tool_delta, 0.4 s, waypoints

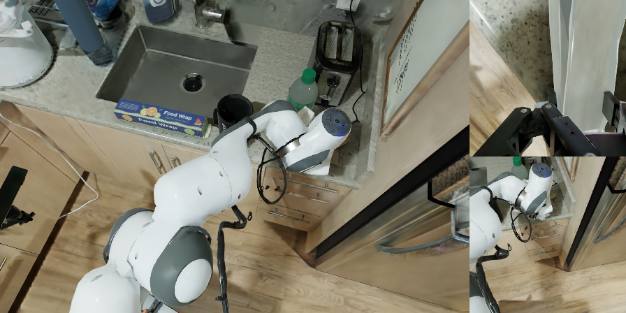R 215 928 447, -3 98 20, 78 -10 62, 50. Camera 942, 0 90 44, 100 0 0

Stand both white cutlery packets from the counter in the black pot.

R501498502501499500460
